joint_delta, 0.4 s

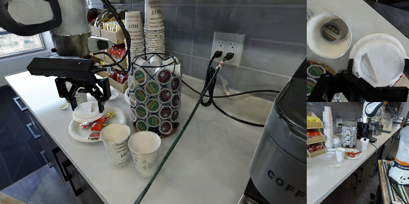R joints 1 -20 -38 -147 -15 130 -44, 330 -253 167, -1 2 -100, -28 96 3, 79. Camera 2 -615 456, 78 35 -52, 40 -92 -3

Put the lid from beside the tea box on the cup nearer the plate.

R495488498495484506502460
